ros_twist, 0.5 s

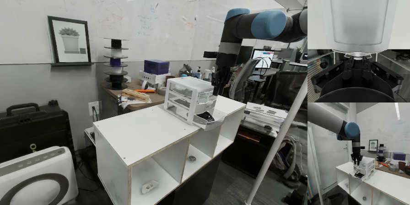R 573 -77 469, -1 0 -100, 3 -100 0, 30. Camera 266 533 653, 71 -59 -39, -61 -79 8

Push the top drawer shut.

twist: {linear: {x: -0.006, y: -0.001, z: 0.010}, angular: {x: 0.00, y: 0.00, z: 0.00}}
gripper: {position: 0.070}
